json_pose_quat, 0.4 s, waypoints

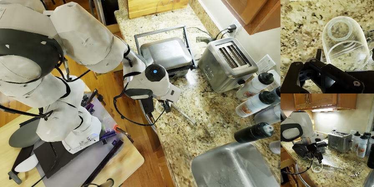R 393 -176 91, 22 -9 -97, 37 93 -1, 84. Camera 90 -339 871, 27 33 -90, 77 -64 0
{"arm": {"position": [0.393, -0.176, 0.091], "rotation": [0.117, 0.184, 0.975, -0.025], "gripper": 0.084}}

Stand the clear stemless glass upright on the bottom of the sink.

{"arm": {"position": [0.393, -0.177, 0.087], "rotation": [0.117, 0.190, 0.974, -0.024]}}
